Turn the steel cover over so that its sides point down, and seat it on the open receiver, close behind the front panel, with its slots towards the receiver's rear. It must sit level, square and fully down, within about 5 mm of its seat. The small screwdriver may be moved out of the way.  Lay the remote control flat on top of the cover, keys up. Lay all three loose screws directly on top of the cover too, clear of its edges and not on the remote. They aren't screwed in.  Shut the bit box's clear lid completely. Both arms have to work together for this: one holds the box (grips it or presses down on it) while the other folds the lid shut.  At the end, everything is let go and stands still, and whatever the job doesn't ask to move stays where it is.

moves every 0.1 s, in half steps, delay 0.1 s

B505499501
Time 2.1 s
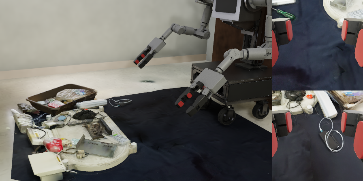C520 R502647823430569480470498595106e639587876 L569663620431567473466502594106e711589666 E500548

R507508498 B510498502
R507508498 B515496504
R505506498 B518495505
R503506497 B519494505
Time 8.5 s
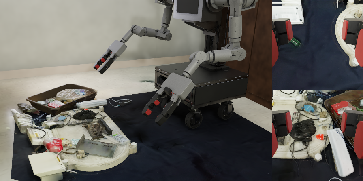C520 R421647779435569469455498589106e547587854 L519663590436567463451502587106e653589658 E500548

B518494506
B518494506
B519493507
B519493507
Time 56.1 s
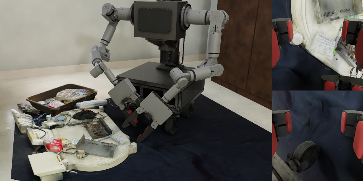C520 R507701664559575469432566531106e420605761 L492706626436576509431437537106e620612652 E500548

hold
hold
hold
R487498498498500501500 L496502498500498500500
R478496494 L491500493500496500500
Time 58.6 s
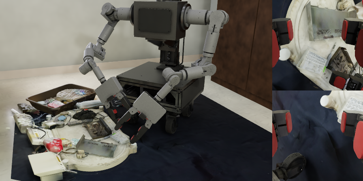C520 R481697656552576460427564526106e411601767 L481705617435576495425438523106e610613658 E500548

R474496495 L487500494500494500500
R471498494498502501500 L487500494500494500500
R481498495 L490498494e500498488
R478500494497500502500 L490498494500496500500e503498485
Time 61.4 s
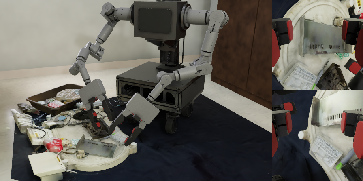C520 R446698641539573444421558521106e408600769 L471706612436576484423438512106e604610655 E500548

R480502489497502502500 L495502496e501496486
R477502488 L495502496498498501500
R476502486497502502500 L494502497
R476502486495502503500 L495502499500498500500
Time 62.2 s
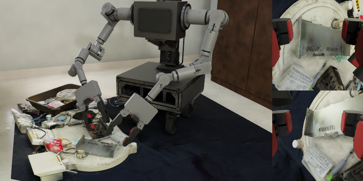C520 R437699637535572440420556521106e409600768 L469707611437575482423437509106e602609654 E500548

R476502486496502505500 L494502497500496500500
R482502490 L496502498
R481502491497502502500 L496502498e500496488
R476502486 L495502499498498501500e499496487
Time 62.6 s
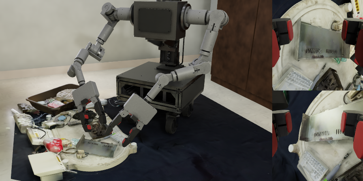C520 R432699634533571438419555520106e409600767 L468707610437575481423437508106e601609653 E500548

R476502486497502502500 L495500496
R476502486495502503500 L495502496500498500500
R481502488 L496502498
R482502490497500502500 L496502498500498500500
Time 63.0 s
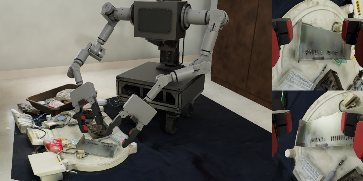C520 R427700632531570436418554520106e410601765 L468708609438575479422437507106e600608652 E500548

R477500488496502505500 L494502497
R474502487 L494500497500498500500
R474504487497502502500 L495502496
R482502490 L496502498500498500500
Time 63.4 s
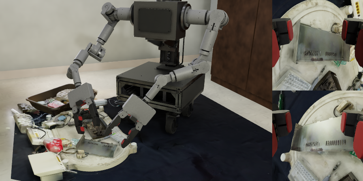C520 R422700629529569433417553519106e411601764 L466708609438575478422437506106e599608653 E500548

R485502490497500502500 L497502499
R481502488 L495502499498498501500
R482502490497502502500 L495500496
R482500490 L495500499500498500500e496494486
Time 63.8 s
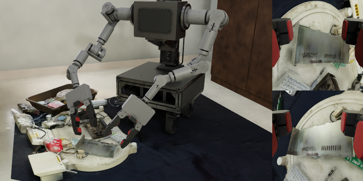C520 R418700627527567431417552518106e412601761 L465708608437575477423437506106e597608653 E500548

R483500491498502501500 Le497494483
R487502494498502501500 L498502497
R490500494
R490500494498500501500 L499500498500498500500
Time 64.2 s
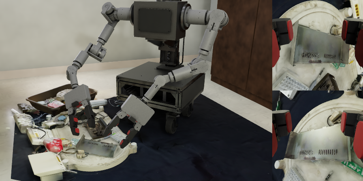C520 R415701626526567430416552519106e412600760 L465709608438575477422437505106e597607652 E500548

R489500493 L498500497
R491502493498500501500 L497500499
R491500493 L497502499
R493500495498502501500
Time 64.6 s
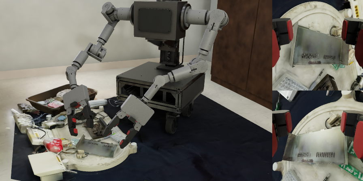C520 R413701624525566430416551518106e412600758 L464709607438575476422437504106e596607652 E500548

R493500495
R494500497 L497500499500498500500
R495502499499500503500
R494500497 Le500498493
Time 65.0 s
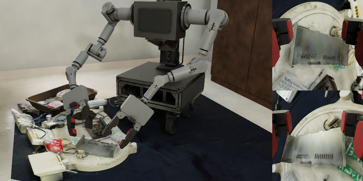C520 R412700623524566429416551518106e413600758 L463708607438575476423437504106e596607653 E500548

R494500497 Le499498491
R495500496 L499502498
R495500496498500501500 L497500499
R494500497 L499502498
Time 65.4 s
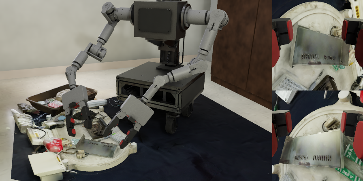C520 R411701623524566429415550518106e413600757 L464709607439575476422437503106e596606652 E500548

R494502497
R494502497 L497500499500498500500
R495500496498502501500
R496500498
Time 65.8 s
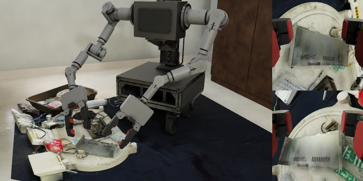C520 R409701622523565428415550518106e413599756 L463708607438575475423437503106e595606652 E500548

hold
hold
hold
hold
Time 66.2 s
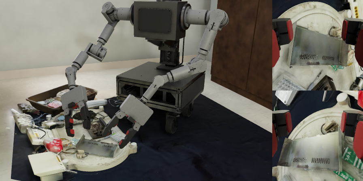C520 R409701622523565428415550518106e413600756 L463708607438575475422437503106e595606652 E500548

hold
R501512502 L499512498
R501524502 L498524497
R503522501 L497520499
R503522501499500498500 L496518500
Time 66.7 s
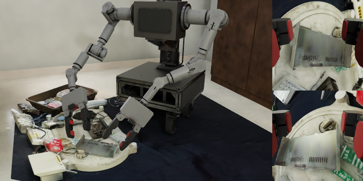C520 R409705623522565428415549518106e415599753 L464713607439575475422438503106e593605653 E500548

R500526500e508480451 L496524498499500498500
R502522499e506476450 L495520499
R501516497499500498500 L496518500
R499518498e490490464 L497520499e493506488
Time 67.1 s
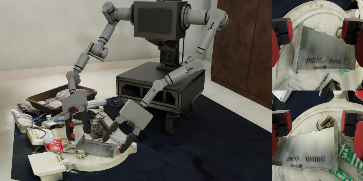C520 R408710623522565427415550519106e416596746 L463717607439575475422438503106e589604653 E500548

R504518495e483496482 L497520499e492504486
R502514499 L499514498
R502512499 L497512499
R502514499 L498514501
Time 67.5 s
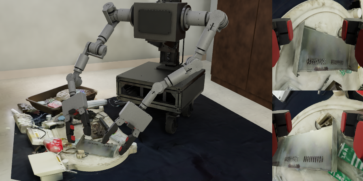C520 R409713622523564427416551518106e415595741 L462720606439575475422438503106e588605652 E500548

R502512499 L499510498
R500510500 L498510501
R502512499 L498512501
R503512498 L498514501
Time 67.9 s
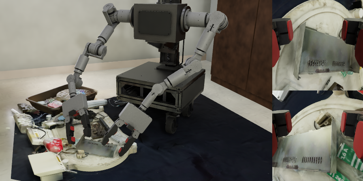C520 R410715622523564427416551518106e415596741 L461722606439575475422438503106e587606652 E500548

R503508498 L494506501
R508504498 L491502501
R500500500 L500500500 B500500500
R500500500 L500500500
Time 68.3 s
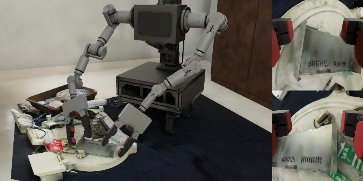C520 R410716622523564427416551518106e415598740 L461722607439575475422438503106e587607652 E500548

L505504493
L508502498
L514502487
L510500497
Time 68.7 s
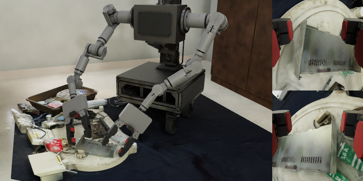C520 R410716622523564427416551518106e415598740 L463722606439575475422437503106e588608652 E500548

L506504499
hold
hold
R499500503 L497494499
R499502505499502498500 L496488500
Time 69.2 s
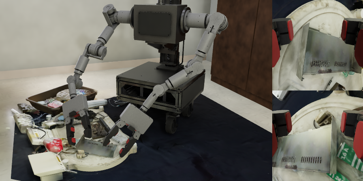C520 R410716622524564427416551518106e415598741 L463723606439575475422438503106e590609652 E500548

R499502505 L496492500
R504502502 L494500501
R509502499 L492502502
R511502498 L491500501
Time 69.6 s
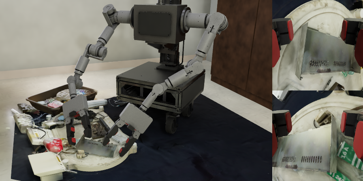C520 R411716622523564427416552518106e416599742 L463722606440576475421438503106e589608651 E500548

R507502500 L494500501
R507504500 L494500501
R508506502 L492502502
R507504500 L491500501
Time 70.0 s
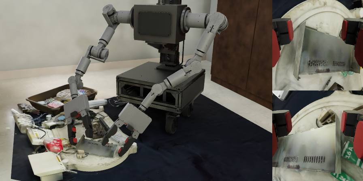C520 R413716622523564427416552518106e418602745 L461722606439575475422438503106e587607652 E500548

R506502499 L491500501
R506502499 L492500502
R506502499 L494500501
R507502500 L494498501
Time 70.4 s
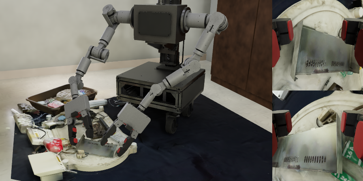C520 R413716622523564427416552518106e418603746 L460722607439575475422438503106e585606652 E500548

R507502500 L492498502
R504502500 L494500501
R506502499 L494500501
R506502499 L494500501
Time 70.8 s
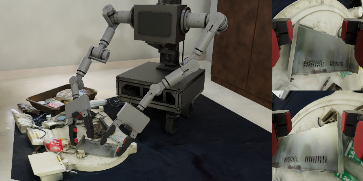C520 R414716621523564426416552519106e419604747 L459722607440576475421438503106e583605653 E500548

R507502500 L494500501
R507502500 L494498501
R506502499 L494498501
hold
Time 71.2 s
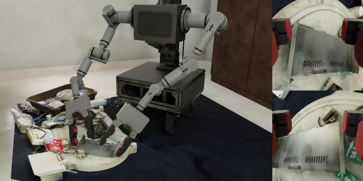C520 R415717621523564426416551519106e420605747 L458723607440576475421439503106e582604653 E500548

hold
hold
hold
R501488502 L498488501
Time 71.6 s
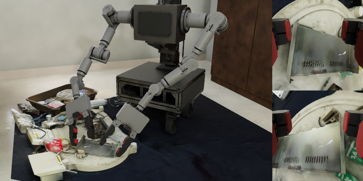C520 R415717621523564426416551518106e419605748 L458722607440576475421439503106e582604653 E500548

R501478502 L498476501
R500478504 L501476502
R500488504 L502486503
R499486505 L503486505
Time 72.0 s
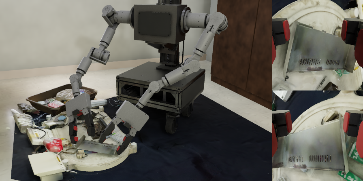C520 R416712621523564427416551519106e418607754 L458717607440576474421438503106e586606652 E500548

R501478506 L501478506
R501476509 L502474508
R501476509 L504476507
R500486507 L502484503
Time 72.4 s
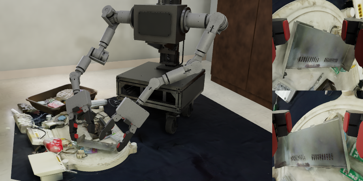C520 R416707623523564427416552519106e416608760 L458712608440576474421438503106e588608651 E500548

R501488509 L501484506
R502482511501500497500 L502478511499500498500
R500480512500500496500 L503478512498500497500
R500482512 L503478512
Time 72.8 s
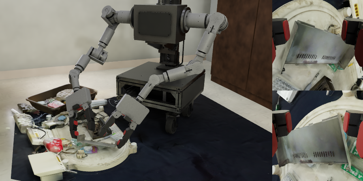C520 R416703625524564427417553518106e413608764 L458708610441576474421439503106e590609652 E500548

R502482511500500496500 L503476512498500497500
R501488509 L502484508e494502513
R499488510 L500484507500500496500
R499484514498500497500 L497478511
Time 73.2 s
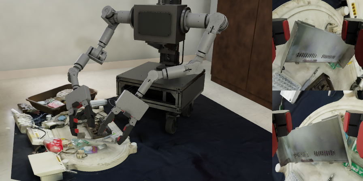C520 R416700627525563427418555518106e411608768 L459704612443578473419441503106e589609653 E500548

R500482516 L498476513500500496500
R500482516500500496500 L498476513
R499484514 L497478511498500497500
R493488516501506497500 L490484506497508499500
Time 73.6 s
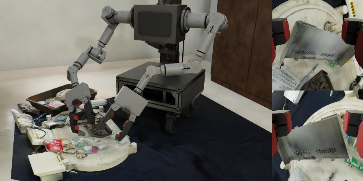C520 R416696630527562426420557518106e410608773 L458699615445579473417444503106e588608653 E500548

R491486519502512496500 L483484503497516502500
R491488519502512496500 L485486502498516504500
R486492520501512497500 L481490499498516504500
R484494521501514497500 L476490498498518504500e496490486
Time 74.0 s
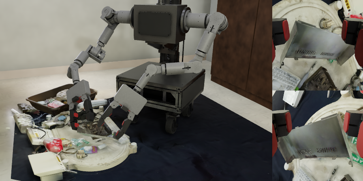C520 R414693633522562424423559525106e408608780 L455696615440577478420442515106e588607649 E500548

R486494520502512496500 L477490497497516502500e494490490
R488496519502510496500 L479492500498514501500
R488496516501512497500 L479494500499514503500
R490498515501510497500 L479494500498514504500
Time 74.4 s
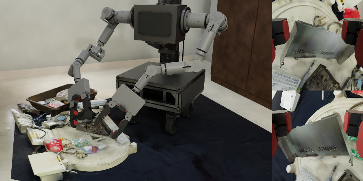C520 R411692637517562423428560533106e407607786 L450694614437576484423441525106e587604646 E500548

R491498512501508497500 L483496498498512504500
R490498511499508498500 L486498499499510503500
R493500511499508498500 L487500501498510501500
R494502510501506497500 L485498502498510501500e488492500
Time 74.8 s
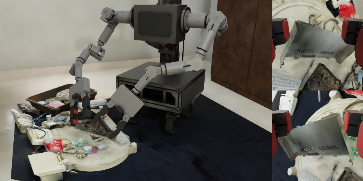C520 R410691640513562422431562537106e407606791 L447694614435575488426441532106e586601643 E500548

R493500508501506497500 L487498501499508503500e489494502
R495500507500506500500 L488500500499506503500
R497500506500506500500 L490500499500506500500
R497500506 L493498500
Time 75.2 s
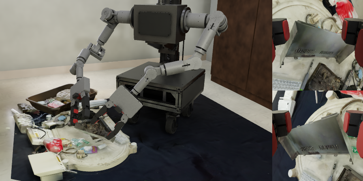C520 R409692641511562422433562540106e407606793 L445694614433574491429440536106e584599642 E500548

R496502505499502498500 L493498500499504503500
R498502504499504498500 L492500502499506503500
R499500503 L494502501
R496500505502502499500 L493500500500504500500
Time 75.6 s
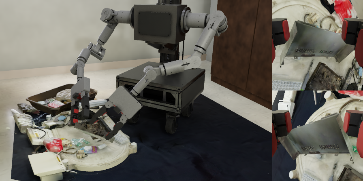C520 R408692642509561422435563542106e407606794 L444694614432573493430440539106e583597640 E500548

R496500505502504499500 L491500501498506501500
R499502505 L491498501
R498500504500504500500 L494500501501504502500
R498500504 L494500501501506502500
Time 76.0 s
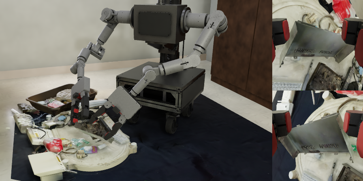C520 R407692643508562422436563544106e406605795 L442694614432573495432439542106e581595640 E500548

R496500505499502498500 L491500501
R496500505499504498500 L491500501498504501500
R498500504 L491498501498506501500
R499500503 L496498500
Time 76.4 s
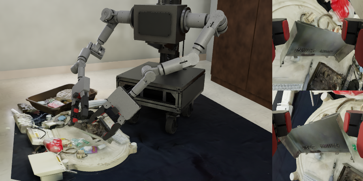C520 R407692644507562422438564545106e406605797 L441694614431572497434439545106e579593639 E500548

hold
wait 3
B500502494
B501504489
B502506484
